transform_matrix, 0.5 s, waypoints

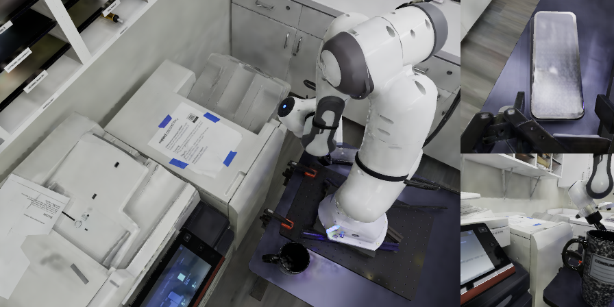R 85 -219 -56, -61 -21 -77, -32 95 0, 79. Camera 199 413 1020, 19 -38 -90, -89 -45 0
matrix: -0.727 -0.320 -0.608 0.085 -0.245 0.947 -0.206 -0.219 0.642 -0.001 -0.767 -0.056; gripper: 0.079

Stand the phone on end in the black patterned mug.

matrix: -0.726 -0.321 -0.609 0.085 -0.247 0.947 -0.205 -0.220 0.642 0.002 -0.767 -0.058; gripper: 0.080
